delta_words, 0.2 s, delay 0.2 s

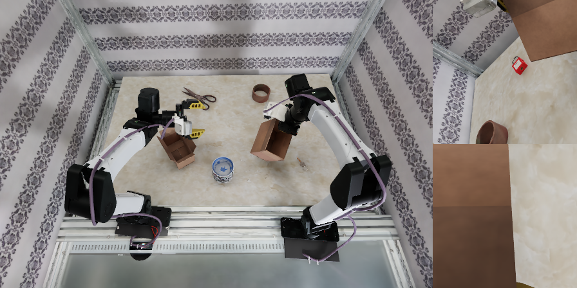R 230 732 497, -9 95 30, 38 -24 89, 2. L -65 666 485, 97 21 14, -6 75 -66, 73. Camera 925, -2 87 50, 100 2 0

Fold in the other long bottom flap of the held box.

R right 37 down 36 near 21 tipnear 16 cw 14 tipright 12 close 2 L right 0 tipaway 0 close 1
